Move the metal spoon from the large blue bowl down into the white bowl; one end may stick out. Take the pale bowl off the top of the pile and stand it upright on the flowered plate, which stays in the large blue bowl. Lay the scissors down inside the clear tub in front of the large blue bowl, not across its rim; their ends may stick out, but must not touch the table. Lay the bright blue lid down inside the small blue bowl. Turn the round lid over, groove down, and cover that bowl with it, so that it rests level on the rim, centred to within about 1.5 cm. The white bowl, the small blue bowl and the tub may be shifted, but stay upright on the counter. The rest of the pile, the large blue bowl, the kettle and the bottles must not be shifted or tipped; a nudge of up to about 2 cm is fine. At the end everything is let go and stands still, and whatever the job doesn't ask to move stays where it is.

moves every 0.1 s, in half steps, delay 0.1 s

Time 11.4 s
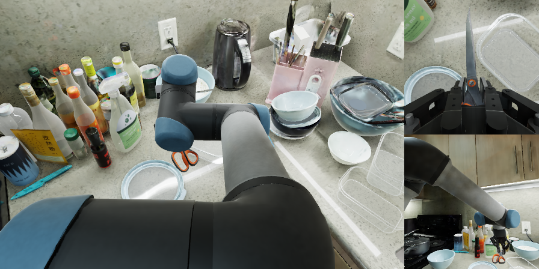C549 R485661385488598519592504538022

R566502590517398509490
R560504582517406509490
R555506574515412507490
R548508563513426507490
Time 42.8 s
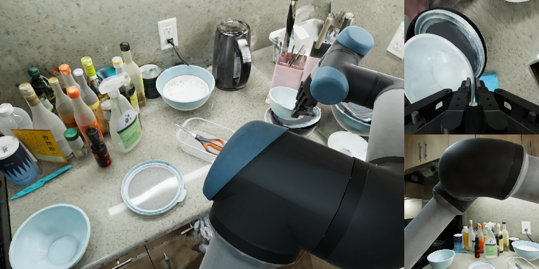C549 R573655407481597517493516402006

R421360489504496496494
R376390502505494492494
R343420515507492489494
R319450522509490487494
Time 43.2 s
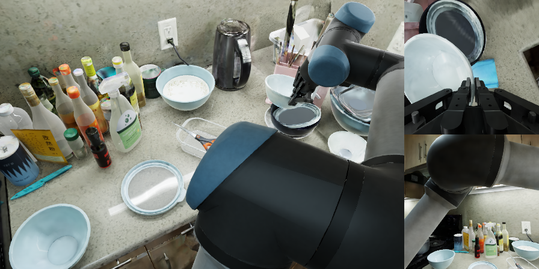C549 R563641406483597518495518402006

R305470527509490487494
R300484532509488487494
R296490536509488487494
R296500544509488487494
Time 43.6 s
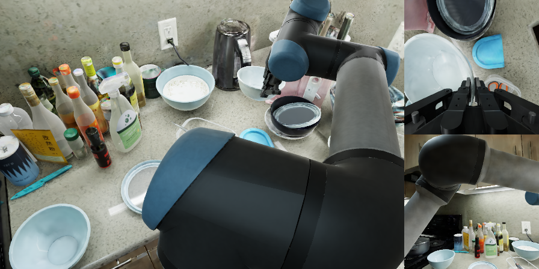C549 R540638410487597521501521402006

R299508550509488487494
R306520563509490487494
R310534573509490487494
R323542580509490489494
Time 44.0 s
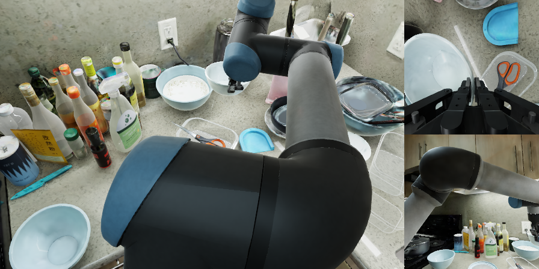C549 R517640416492597524507524403006

R335548585507492489494
R357546580507492491494
R375544573505494492494
R404534557504494494494
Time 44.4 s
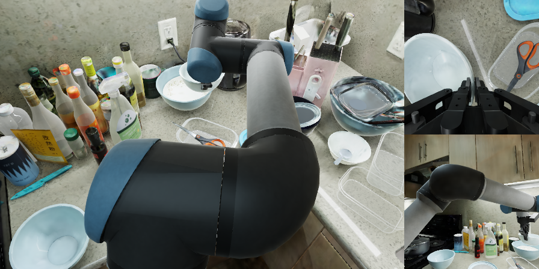C549 R498646426495596526511527404006

R425526545504496496494
R450518529
R469510518
R483506509
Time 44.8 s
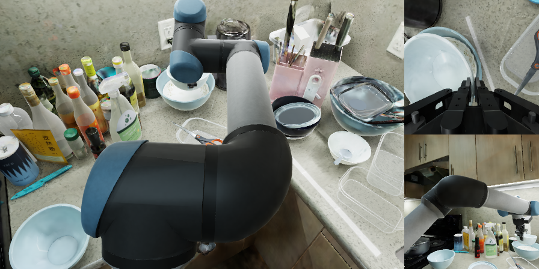C549 R490649431496596528513528405006

R490502505
R494500502
R496500502
hold
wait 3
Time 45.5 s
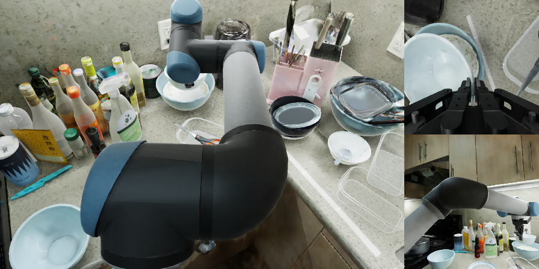C549 R489649432496596528513528405006

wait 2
R499512508
R497524516
R494550534
R489572549
R490590553
R489602551
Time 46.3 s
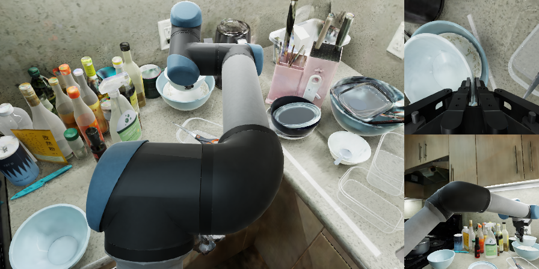C549 R488655436496596528513528405006

R493596541
R496588528
R497572518
R499558510
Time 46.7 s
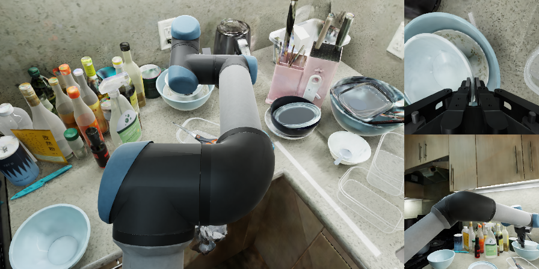C549 R487667441496596528513528405006

R500538506
R500524502
R502516500
R502510498
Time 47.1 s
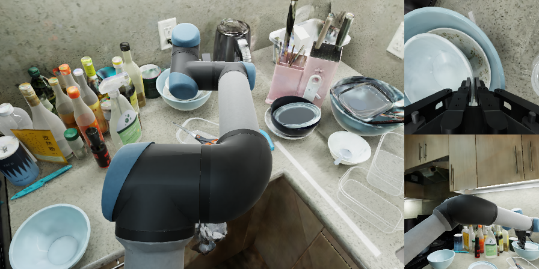C549 R487670442496596528513529405006

R502508498
R502506496
R502506496
R502504498
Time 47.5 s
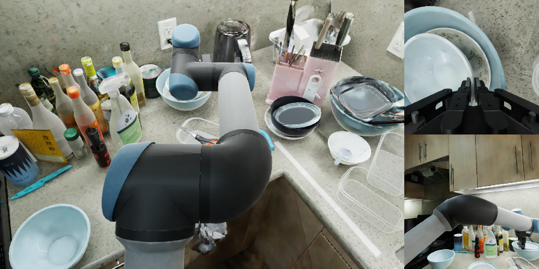C549 R487671441496596528513528405006

hold
hold
hold
R500500500498500500514
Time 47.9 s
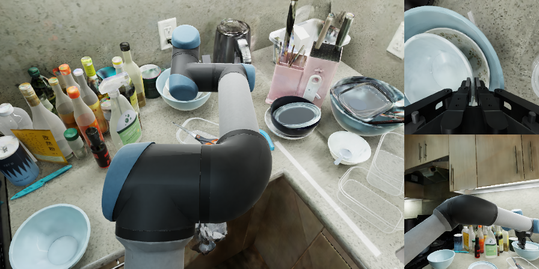C549 R487671441496596528513528405006

R500498500498500500509
R500498500498500500509
R500498500500500500509
hold
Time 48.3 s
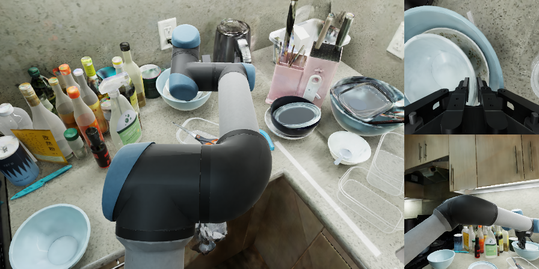C549 R487671441496596527513527405016

hold
hold
hold
R500484496
R501466492
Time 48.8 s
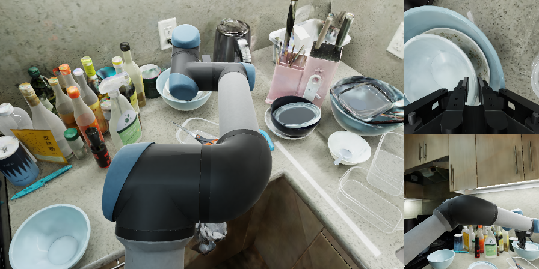C549 R487671441496596527513528405015

R503428480
R504394470
R521384460498524502500
R539386455496544506500
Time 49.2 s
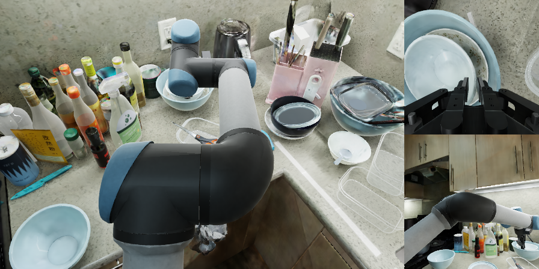C549 R487664439496596528513528405015

R559416456495570508500
R573446459493588513500
R582472462493598513500
R584488464493604515500
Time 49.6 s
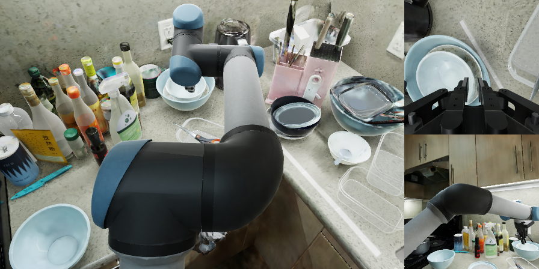C549 R494655434500597526483525405015

R586496466493608515500
R586500468493608515500
R588502468491610515500
R588502468491610515500
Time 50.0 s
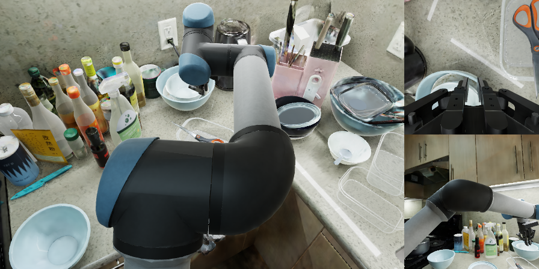C549 R504655430505598521442520421015

R588504468491610515500
R586504468491610515500
R586506468493610513500
R586510468493610513500
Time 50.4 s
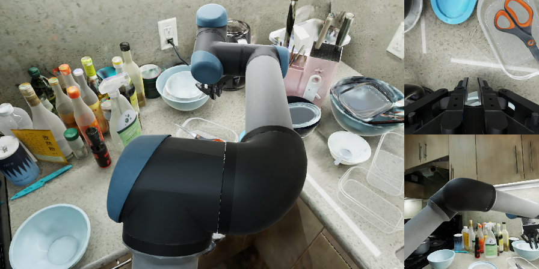C549 R514657426507599514412513454015

R586516468493610513500
R586522470493608515500
R586528470491608515500
R584534468491608515500
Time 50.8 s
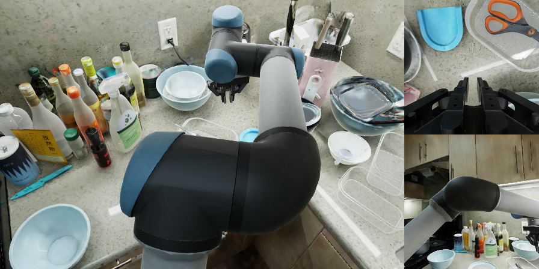C549 R524659423507599508400507497015

R578536471491600515500
R574534473491594513500
R563530476493580511500
R555528478493570509500
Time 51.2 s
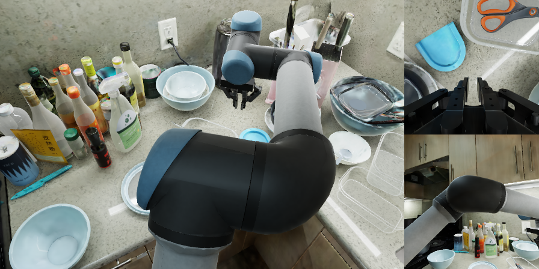C549 R533663420503600503407502537015

R541522483494554506500
R531520486496542506500
R521514491496528504500
R514510493498516504500
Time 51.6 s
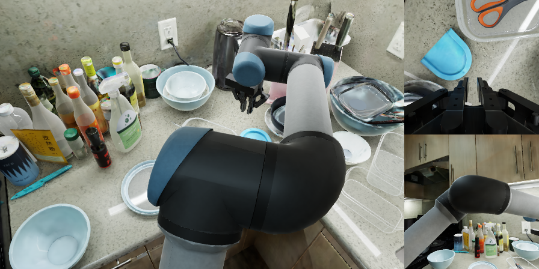C549 R538665418501600501418500557015

R508508495498508502500
R504506496
R502506498
R502504498
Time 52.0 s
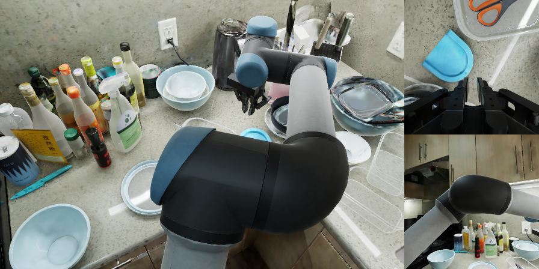C549 R539666418500600500419500559015

R502504498
hold
hold
hold
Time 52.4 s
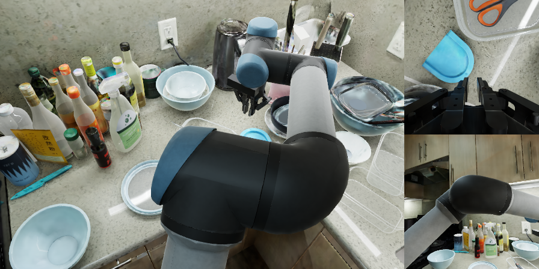C549 R539666417500600499420500560015

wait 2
R496510496500496500515
R493524490500492500515
R487550479500484500515
R480572469502478500515
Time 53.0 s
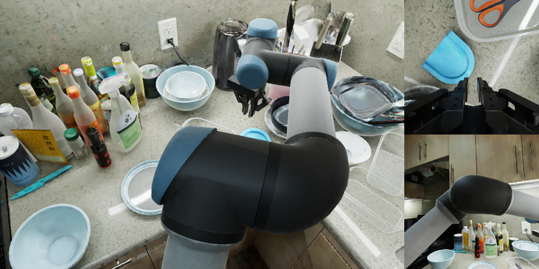C549 R539669417500600499419500558025

R478582467502478500505
R478586469502478500500
R483578479502484500500
R487570487502488500500
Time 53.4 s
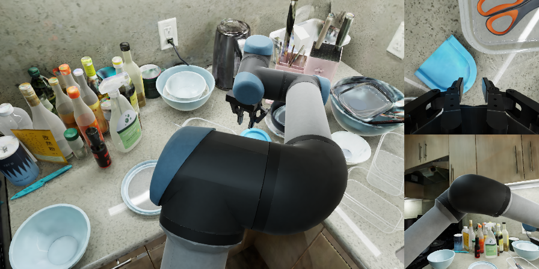C549 R537679413500600499414500551030

R490556495502492500500
R492548497
R494534498
R494522500
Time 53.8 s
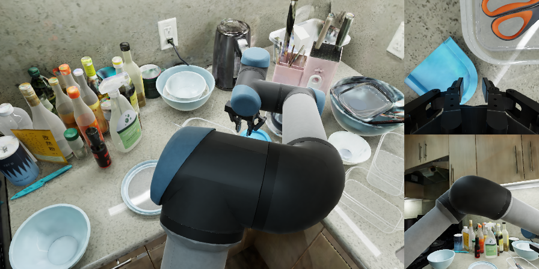C549 R536686412500600500413500549030

R494512500
R494506500
R494504500
R494502500
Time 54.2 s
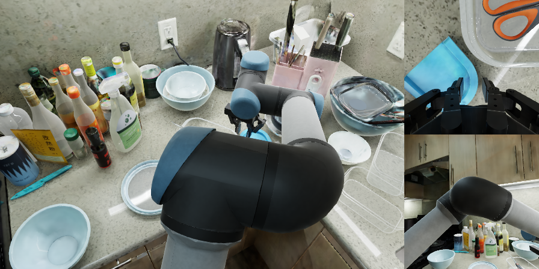C549 R536687412500600500412500548030

R496502500
hold
hold
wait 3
R500498500500502500470
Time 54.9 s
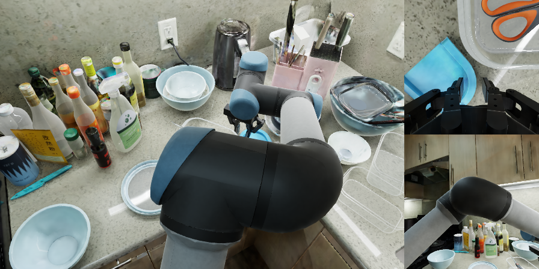C549 R536687412500600500412500548030

R500498500500502500470
R500498500500502500470
hold
R500498500500500500482
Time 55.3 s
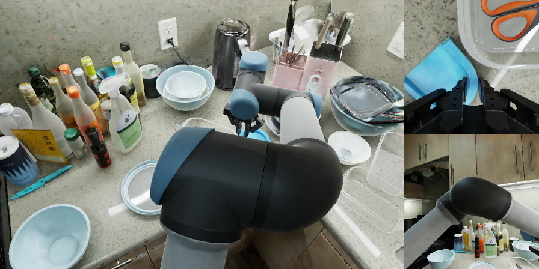C549 R536687412500600500412500548015

R500498500500500500485
R500498500500500500485
R500480498500500500485
R500464498
R500422494
R499384492
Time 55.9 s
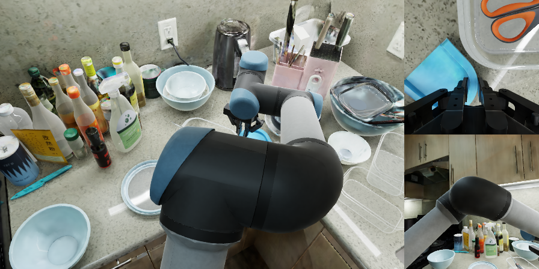C549 R535686411500600499413500549015

R478352475
R457332461502498502490
R413358434504496504490
R374390410504494506490
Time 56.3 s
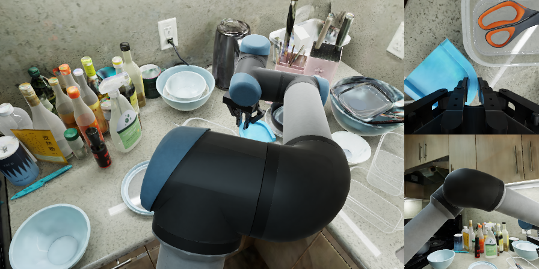C549 R532669408499600499412499548015

R344424392505494508490
R326448381505494508490
R315460376505494508490
R311466374507494510490
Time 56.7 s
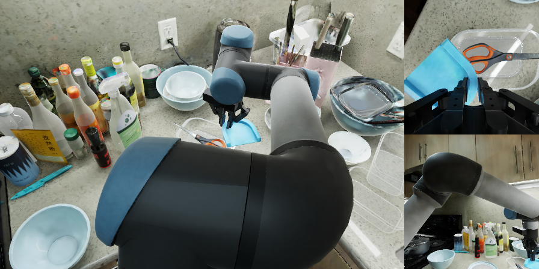C549 R513661395496600501411496546015

R309470373507494510490
R309472373507494510490
R309474373507492510490
R309476373505492510490
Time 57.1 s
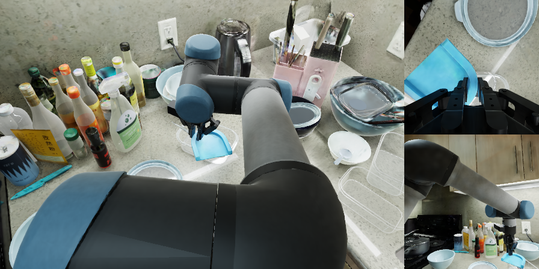C549 R490658380492600503410492544015

R309478373505492510490
R307480373505494510490
R307482371507494510490
R307484371507494510490
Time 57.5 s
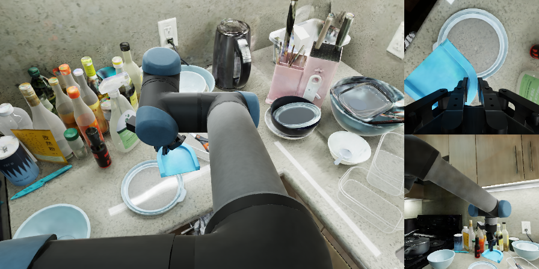C549 R467655365488599504410487541015

R309486371507494510490
R309488371507494510490
R309490371505492510490
R307490371505492510490
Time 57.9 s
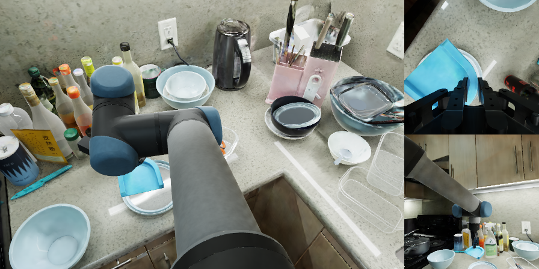C549 R444654350484599506409483538015

R309490373505492510490
R309490373505494510490
R321490380505494510490
R332490387505494510490
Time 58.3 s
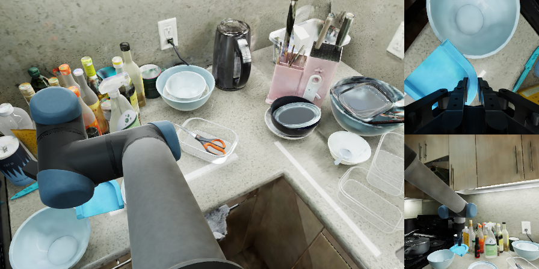C549 R421654334480598507409479535015

R355492404505494510490
R374492416505496508490
R403496434504496506490
R427498451
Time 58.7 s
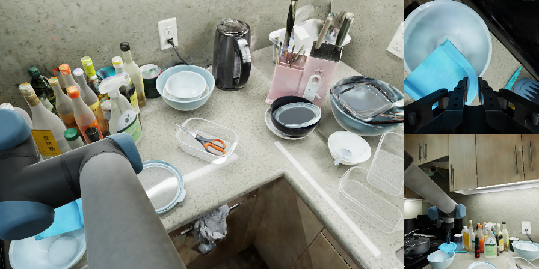C549 R404653323477597508409475533015

R452498469
R471498484
R483498493
R490498499
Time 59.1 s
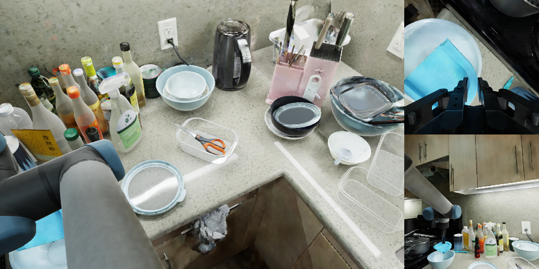C549 R398653319476597508409475532015

R494498502
R498498502
hold
hold
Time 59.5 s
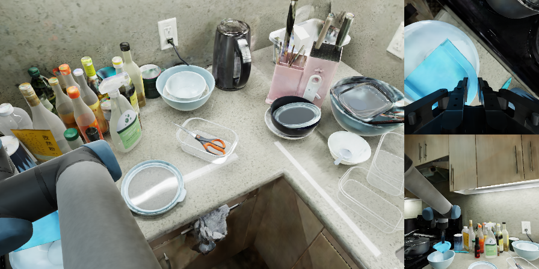C549 R398652319476597509409474532015

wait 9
R500512500
R500526498
R500554498
R500578498
R500596498
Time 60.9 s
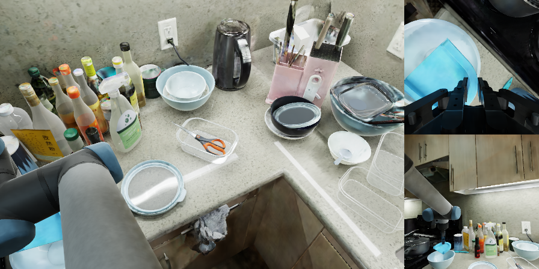C549 R398656319476597509409474532015

R500604498
R498598498
R498588498
R498572498
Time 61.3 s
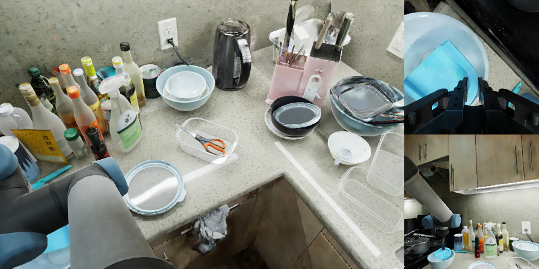C549 R398667319476597509409474532015

R498558498
R500540498
R500526498
R500516498
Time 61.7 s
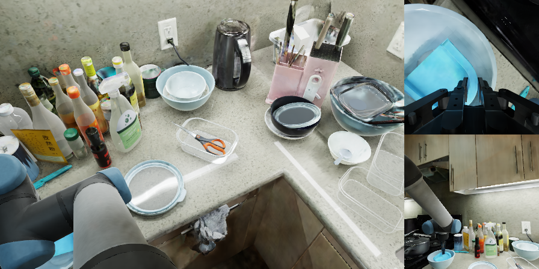C549 R398673319476597509409474532015

R498510498
R498508498
R498506498
R498504498
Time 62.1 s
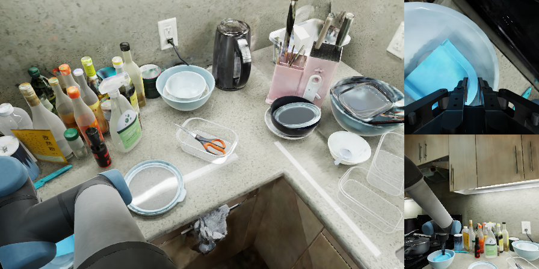C549 R398674319476597509409474532015

hold
hold
hold
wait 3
R500498500500500500514
